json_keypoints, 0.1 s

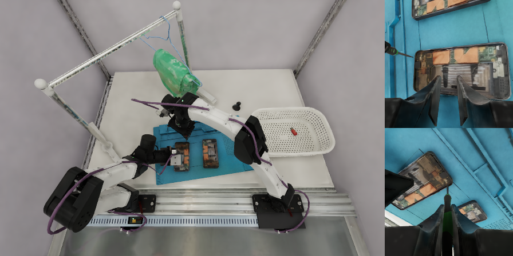R 279 75 86, 9 17 -98, 83 -56 -2, 11. L 207 113 30, 25 -83 -50, -91 -3 -40, 23. Camera -111 27 851, 49 2 -87, 0 -100 -2
{"right": {"points": [267.9, 54.1, 203.8, 266.0, 83.6, 86.4, 292.0, 66.2, 85.8]}, "left": {"points": [177.7, 212.3, 90.2, 187.5, 112.1, 21.5, 227.1, 113.3, 39.0]}}

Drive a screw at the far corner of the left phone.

{"right": {"points": [269.0, 56.1, 187.3, 269.0, 78.6, 69.1, 285.6, 67.5, 68.6]}, "left": {"points": [176.8, 213.1, 84.6, 185.3, 114.7, 13.2, 225.9, 115.8, 29.9]}}
